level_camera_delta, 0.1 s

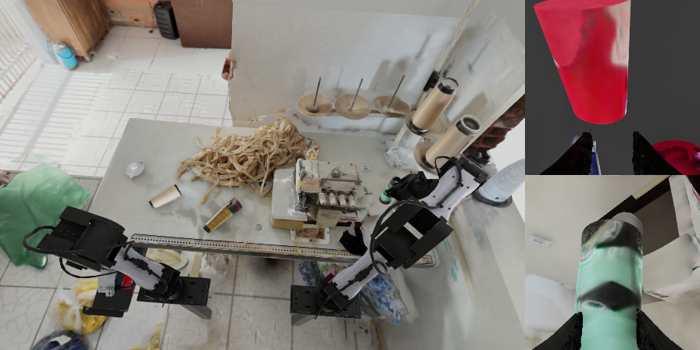R 423 762 423, -38 82 44, -75 0 -66, 28. L -433 994 248, 11 98 14, -99 11 5, 28. Camera 926, 2 85 52, 100 -3 0

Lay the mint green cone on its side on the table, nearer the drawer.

R501504498498500501472 L505488501500501499501
